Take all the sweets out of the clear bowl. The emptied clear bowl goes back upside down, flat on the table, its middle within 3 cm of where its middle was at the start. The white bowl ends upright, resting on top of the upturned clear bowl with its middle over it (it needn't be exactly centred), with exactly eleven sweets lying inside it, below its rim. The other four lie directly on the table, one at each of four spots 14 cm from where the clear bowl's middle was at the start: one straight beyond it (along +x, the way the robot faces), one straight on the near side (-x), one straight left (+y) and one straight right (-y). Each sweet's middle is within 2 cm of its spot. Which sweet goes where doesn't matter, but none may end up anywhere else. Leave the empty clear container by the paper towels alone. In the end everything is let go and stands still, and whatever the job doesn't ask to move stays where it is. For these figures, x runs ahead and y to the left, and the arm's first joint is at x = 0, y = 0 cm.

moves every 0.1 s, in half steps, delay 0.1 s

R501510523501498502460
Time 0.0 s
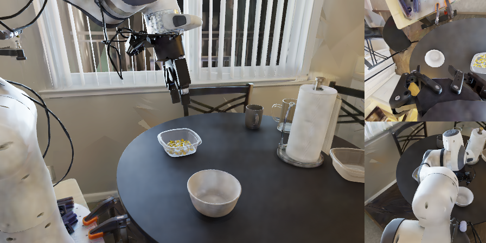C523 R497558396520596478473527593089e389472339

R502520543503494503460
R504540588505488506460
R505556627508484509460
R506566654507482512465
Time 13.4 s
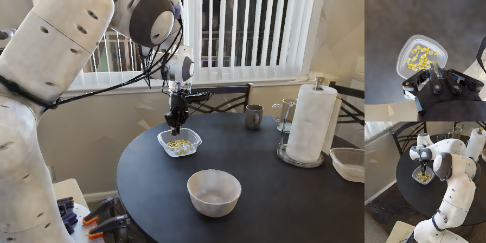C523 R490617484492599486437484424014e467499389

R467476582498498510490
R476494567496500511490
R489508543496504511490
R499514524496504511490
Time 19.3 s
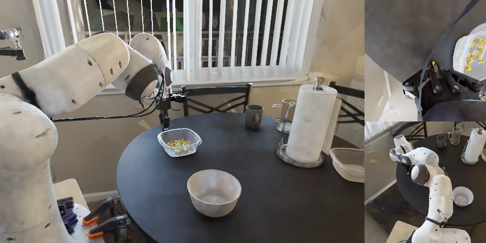C523 R477637519506598482527481406014e456536418

R500498494
R499498493
R498500494
R498498494
R498498494
R498498494
R498498494
R498498494
R498498494
R499498496
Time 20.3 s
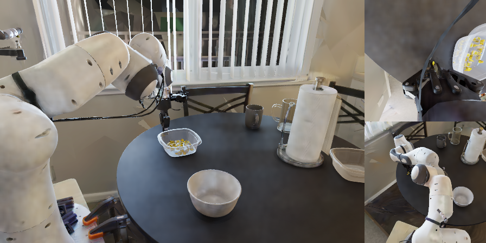C523 R478637519506598482527481406014e456536418

R499498496
R497498497
R497498497500500500531
R497498497500500500531
R499496498500500500531
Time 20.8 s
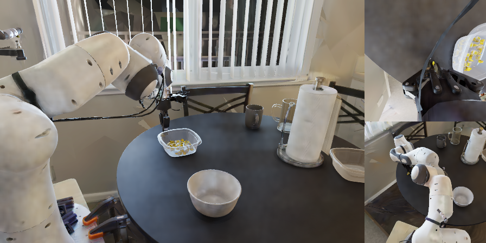C523 R477637519506598481527480406018e456535418

R500496497501500502522
R500470503501500502513
R498446510501500502505
R494398515501504502500
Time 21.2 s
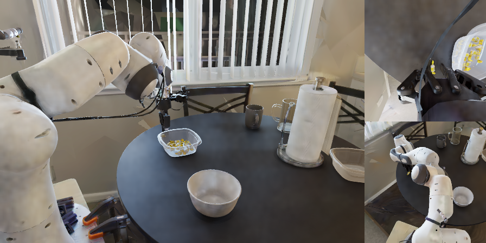C523 R478636519506598481527480406045e456534418

R490358519501506502500
R508370485506540500500
R529400450512570498500
R546450409513596497500
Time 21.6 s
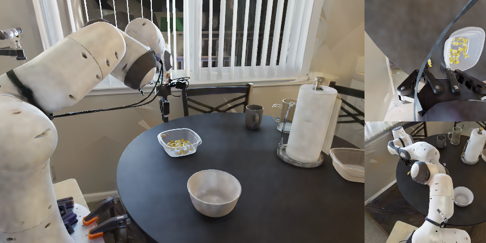C523 R478618520505598483518482403045e456526415

R557490381516608497500
R555510370517614496500
R549514365519614495500
R543512367518614493500
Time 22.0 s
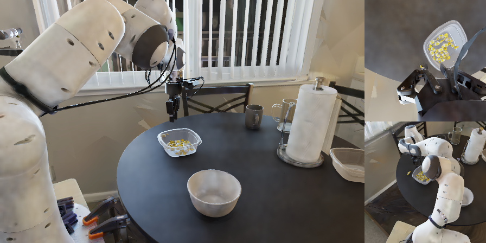C523 R489615506499599489467489406045e464511402

R540508370518614490500
R527538399515590490500
R515568425511566491500
R496582461508538494500
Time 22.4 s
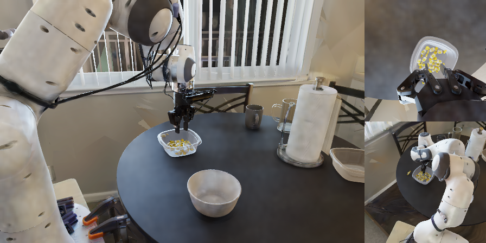C523 R498620487498600496424496435045e467499389

R488586492507520496500
R488564510507510496500
R492548522507504496500
R498528528506502495500
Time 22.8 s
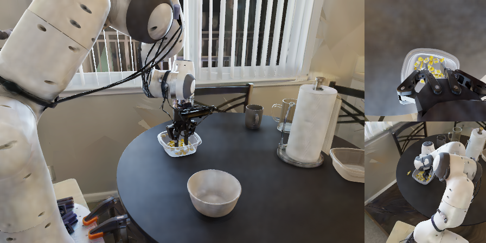C523 R496632479498600497417496445045e468499388

R501514533506500495500
R501506536506500495500
R501504536506500495500
R501504536506500495500
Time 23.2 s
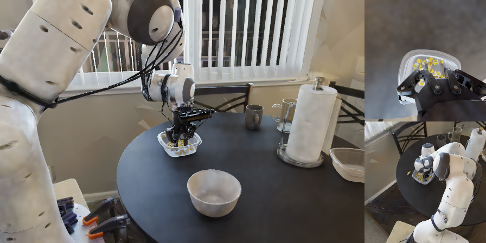C523 R496634478498600497416496445045e468500388

R503504534506500495500
R502504530505500496500
R504504523
R506504516
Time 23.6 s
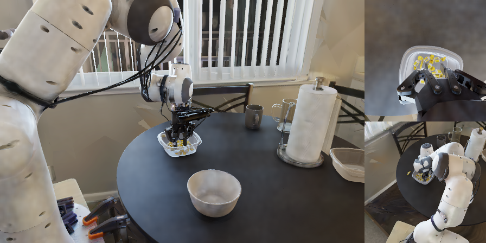C523 R495634481500600499417499445045e468500389

R506502510
R507502505
hold
hold
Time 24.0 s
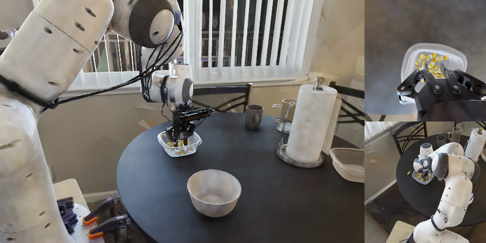C523 R496634483500600500416500445045e468501390

hold
R497498497
R497498497
R497498497
R497498497
R497498497
R497498497
R497498497
R497498497
R497498497
R497498497
R497498497
R499502498
R500506497
R500510497
R500516497
R499522496
R498526494
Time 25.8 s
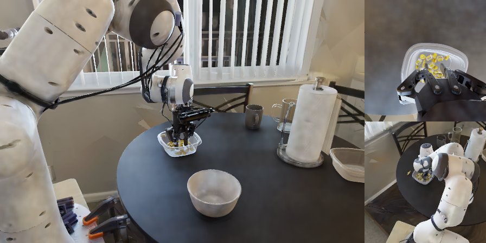C523 R496635483500600500417500445045e468502390

R498524494
R499520496
R499514498
R499510498
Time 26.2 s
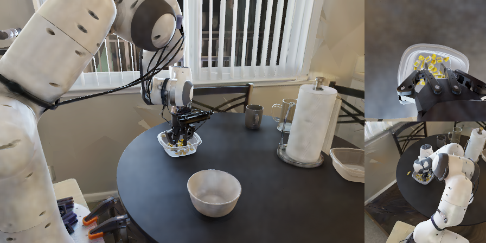C523 R496637482500600499417499444045e469503391

R497508497
R499508498
R499506498
R500506500
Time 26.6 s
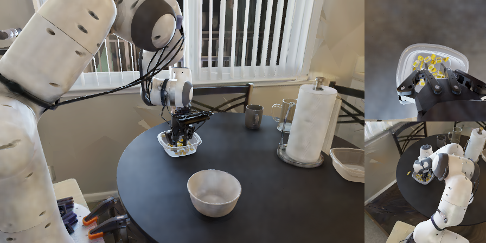C523 R495638482499600498417499444045e469503391

R500506500
R500504500
R503504500
R503504500
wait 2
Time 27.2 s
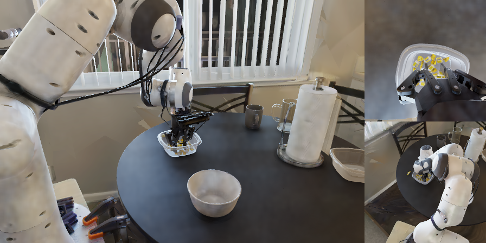C523 R495638482500600499417499445045e469503391

hold
hold
hold
R500494500500500500460
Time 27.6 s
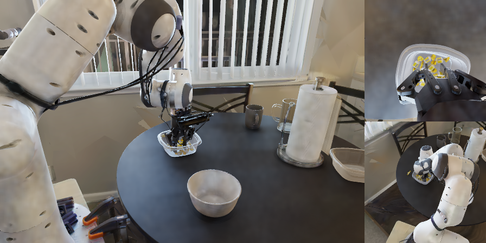C523 R495639482500600500416500445045e469503391

R500492500500500500460
R502492499500500500460
R502492499500500500467
R499492498500500500477
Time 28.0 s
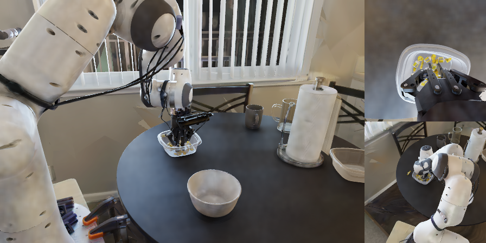C523 R495639482500600500416500445023e469503391

R499492498500500500479
R499472498500500500479
R499450498500500500479
R493408495498498501490
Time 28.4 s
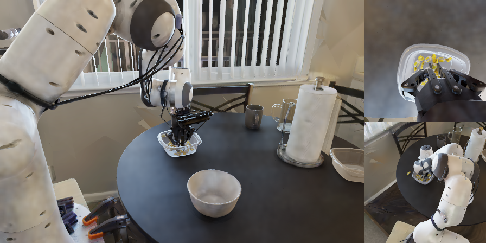C523 R496637482501600500416501445021e468502390

R488372492498496504490
R460366474497470505490
R436376457495442504490
R421412446495430504490
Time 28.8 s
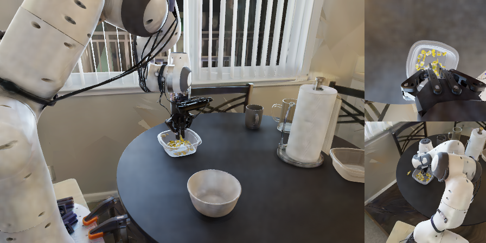C523 R495622484502600502420503440021e464494386

R420444442495430504490
R435468447494444505490
R451480457497456505490
R471486472497472505490
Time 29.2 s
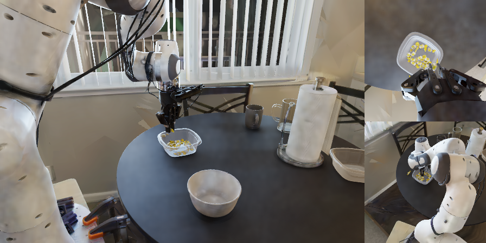C523 R484613478502600501442502419021e458486380

R484488484500482506490
R492490494500490506490
R495490497500492506490
R494490500501494507490
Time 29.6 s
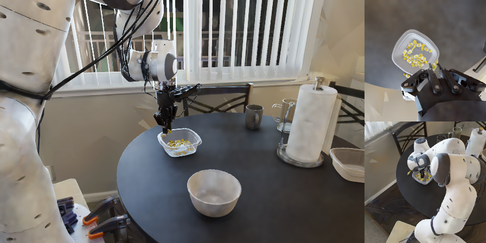C523 R482613476502600499448501414021e457484378

R494490500501494507490
R496490498501496504490
R497494497
R497496497
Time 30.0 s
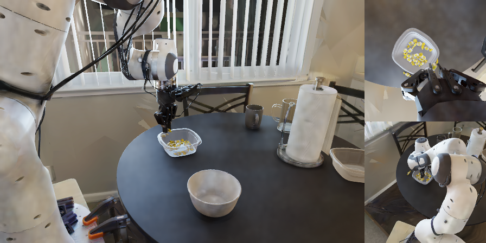C523 R482612476500600501450501413021e457484377

R497498497
hold
hold
hold
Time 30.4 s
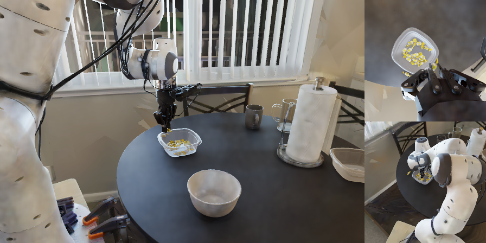C523 R481611476500600500451500413021e457484377

hold
R479504491
R459506482500498500490
R422522466500494500490
R395534455502492499490
R411566462503494497490
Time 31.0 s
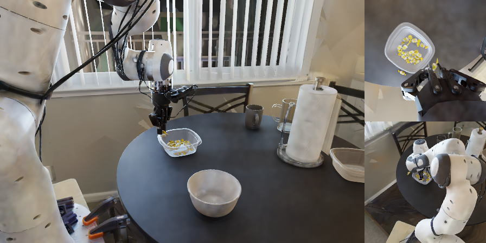C523 R475613473499600498453498412021e455483377

R437592472
R473604489505500496490
R493612504506502498490
R497598515506502500490
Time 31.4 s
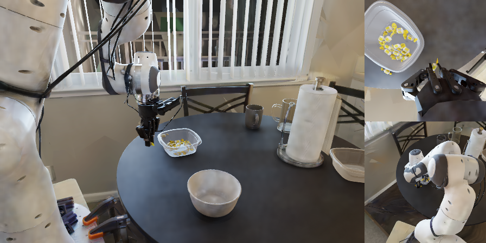C523 R465624466500600497456498410021e454482378

R496584524507504502490
R496564527506504500490
R500548531506502500490
R501534533506502498490
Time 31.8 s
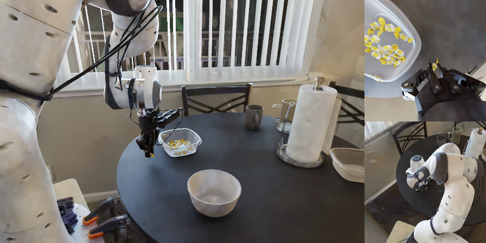C523 R465634464499600497456497410021e458487382

R501524533506502498490
R502520530506502498490
R500518528504502499490
R500518528504502499490
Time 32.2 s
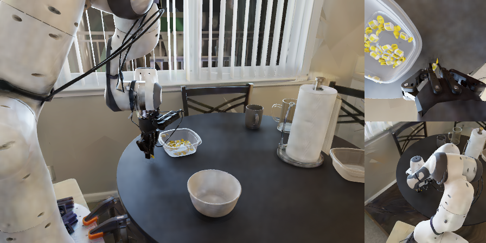C523 R465635465500600497456498410021e459488383

R502518527504502499490
R499518524
R499516517
R499510508
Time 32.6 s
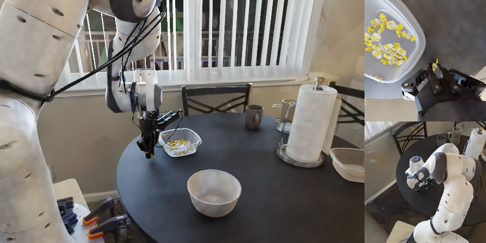C523 R465637467500600499455499410021e460490385

R501504504
hold
R502494499
R500494497
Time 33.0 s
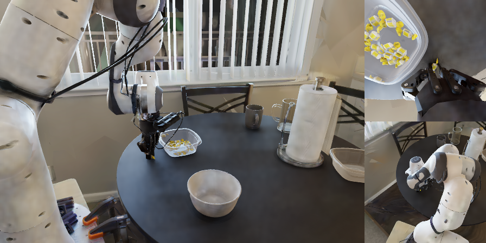C523 R465638469500600499455499411021e461491386

R499494496
R499494496
R499494496
R499494496
R499494496
R499494496
R499496496
R499496496
R498498494
R496498495
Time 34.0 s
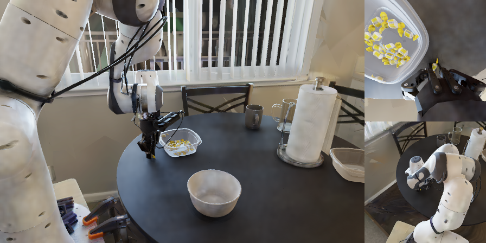C523 R465638469500600500455500411021e461491386

R496500495
R497500497
hold
hold
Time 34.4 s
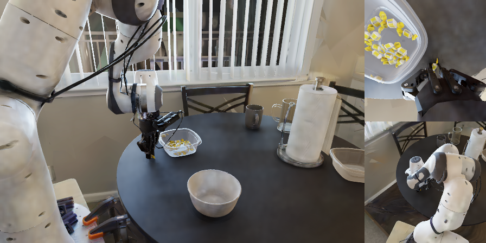C523 R465638468500600499455500411021e460491386

hold
hold
R500500500501502502514
R500500500501502502512
R500500500501502502512
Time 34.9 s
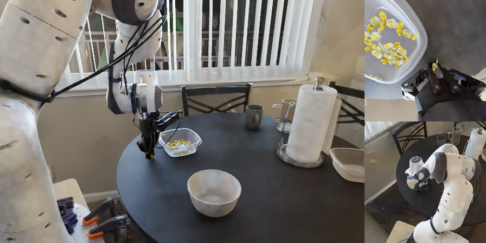C523 R465638468500600499455500411024e460491386

R500498500501502502506
R500476500
R500452500
R502406499
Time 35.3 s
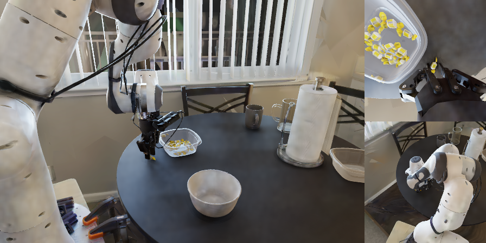C523 R465636469500600500454500411033e460490385

R503368495
R524366498496526495500
R545380501495556491500
R559424508495580488500
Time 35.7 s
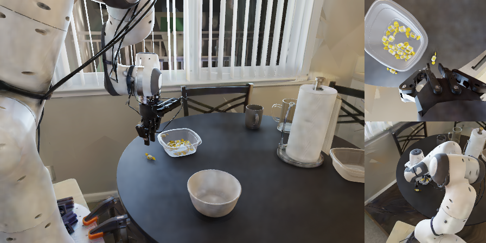C523 R466620471499600502447501416033e455483378

R564460520497594490500
R567488530496602493500
R568502537498606494500
R570508543496608495500
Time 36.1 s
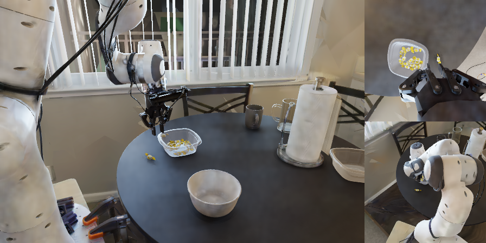C523 R475612472506600501414506449033e448479377

R570514549496608495500
R571518550496608495500
R571522550496606495500
R571524550496606495500
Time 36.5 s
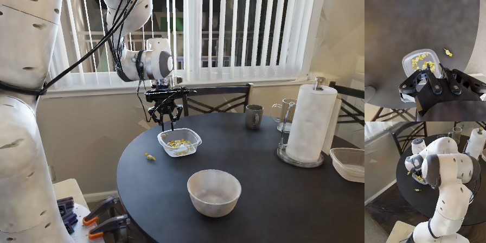C523 R484611476509600498400509503033e449482382

R572526549496606495500
R574538548496606495500
R574550545496606495500
R563584531496580498500
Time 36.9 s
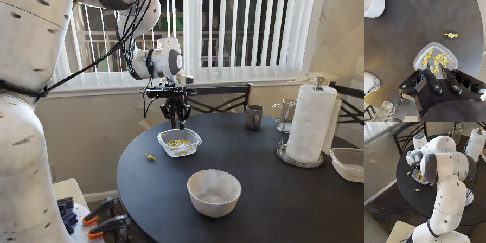C523 R495612481510599494417512554033e452487388

R549616519494556500500
R532624504493530501500
R524618501496516501500
R520592502497506500500
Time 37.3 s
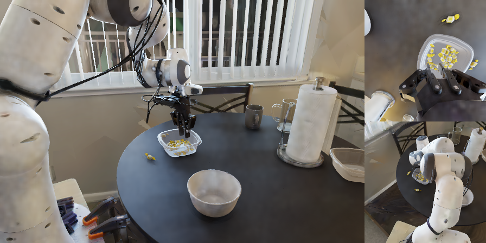C523 R500623482508599491436512576033e456494394

R518568500
R518544503
R516530507496498495500
R515524508496498495500
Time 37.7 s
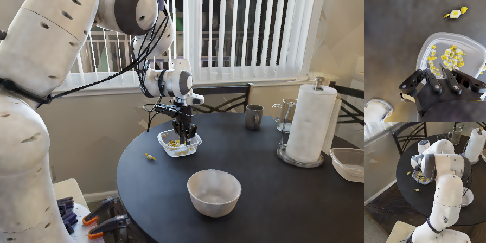C523 R501631481507599491438511577033e459498396

R514522507496498495500
R514524507
R512524505
R509524505
